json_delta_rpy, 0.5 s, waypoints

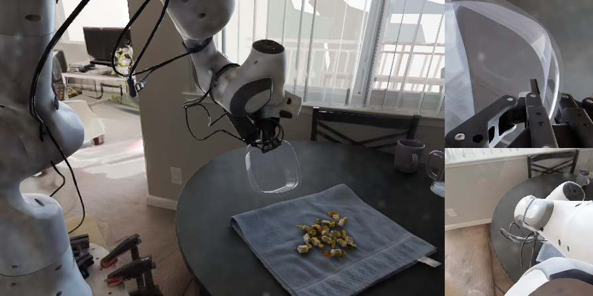R 609 94 176, 33 32 -89, 13 92 37, 15. Camera 48 -503 531, 52 75 -41, 83 -56 2

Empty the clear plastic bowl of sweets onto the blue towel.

{"arm": {"position": {"x": -44.1, "y": 41.9, "z": -30.0}, "rotation": {"roll": -20.5, "pitch": 0.1, "yaw": -0.2}, "grip": 0.00}}
